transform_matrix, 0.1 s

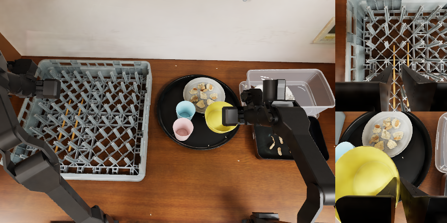R 369 -202 144, 45 27 -85, 14 -96 -23, 2. L 434 477 200, 38 0 -92, -3 -100 -1, 13. Camera 56 40 805, 44 0 -90, 0 -100 -1
right matrix: 0.881 0.143 0.451 0.369 0.016 -0.962 0.272 -0.202 0.472 -0.233 -0.850 0.144; gripper: 0.002
left matrix: 0.923 -0.034 0.383 0.434 -0.037 -0.999 0.000 0.477 0.383 -0.014 -0.924 0.200; gripper: 0.013

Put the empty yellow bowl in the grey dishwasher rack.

right matrix: 0.887 0.155 0.436 0.383 0.033 -0.961 0.275 -0.174 0.461 -0.229 -0.857 0.150; gripper: 0.000
left matrix: 0.924 -0.035 0.382 0.434 -0.038 -0.999 0.000 0.477 0.381 -0.015 -0.924 0.200
